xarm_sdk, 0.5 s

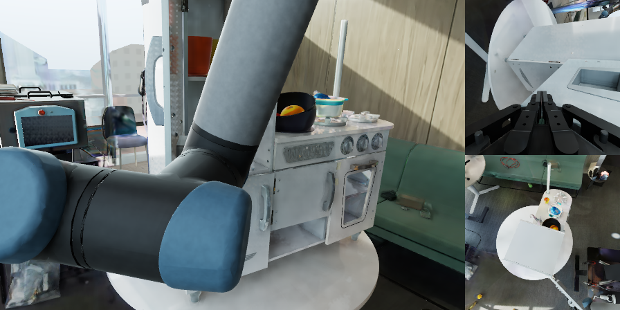R 532 195 400, 43 -75 -50, 26 -43 86, 1. Camera 175 471 638, 59 -76 -28, -78 -62 3
arm.set_servo_cartesian([532.3, 194.6, 399.6, 120.2, 0.4, 30.0])
arm.set_gripper_position(14)

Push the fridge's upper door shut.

arm.set_servo_cartesian([503.7, 162.3, 401.1, 120.1, 0.2, 28.6])
arm.set_gripper_position(0)
